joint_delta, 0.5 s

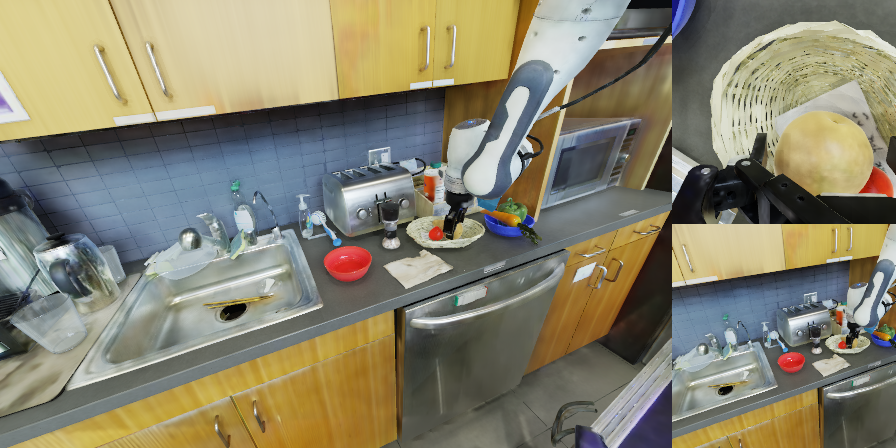R joints 11 25 -17 -135 -18 170 -9, 547 -72 45, 17 -18 -97, -34 91 -23, 86. Camera 77 559 451, 82 -38 -43, -46 -88 -12

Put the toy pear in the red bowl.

R476516520510509519482501
